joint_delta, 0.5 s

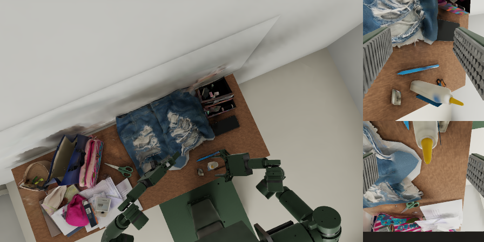R joints 131 -97 63 119 46 -124 -11, 332 -146 177, 12 53 -84, -98 22 0, 79. L joints -120 -90 139 -116 -32 85 -74, 457 20 204, 26 -68 -69, -1 -71 70, 55. Camera 484 -30 1458, 9 -4 -100, -40 -92 0

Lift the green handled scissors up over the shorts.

R540482480473503475524501 L495500494517504519491503
